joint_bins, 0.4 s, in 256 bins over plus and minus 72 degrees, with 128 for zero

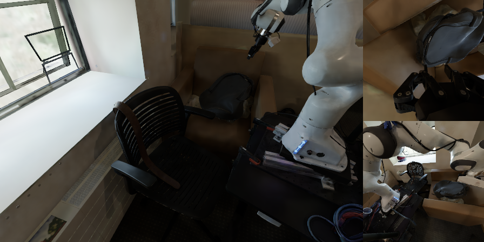R joints -51 48 -12 -78 34 132 -73, 438 -653 138, 32 -4 -95, 14 99 0, 50. Camera 124 689 588, 43 -64 -64, -82 -57 1

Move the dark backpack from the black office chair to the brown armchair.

done
